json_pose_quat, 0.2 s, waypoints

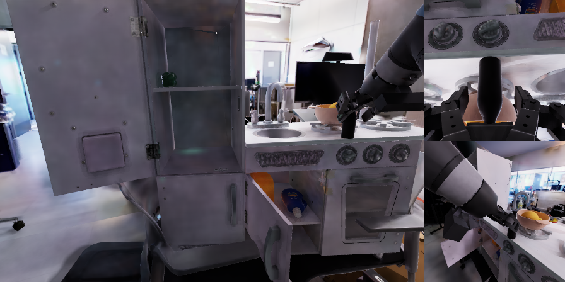R 611 -130 65, 69 -27 -67, 36 93 0, 54. Camera 198 399 152, 92 -30 -24, -32 -95 -4
{"arm": {"position": [0.611, -0.130, 0.065], "rotation": [0.401, 0.168, 0.898, -0.074], "gripper": 0.054}}

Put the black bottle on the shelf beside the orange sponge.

{"arm": {"position": [0.631, -0.139, 0.061], "rotation": [0.399, 0.168, 0.898, -0.074], "gripper": 0.049}}
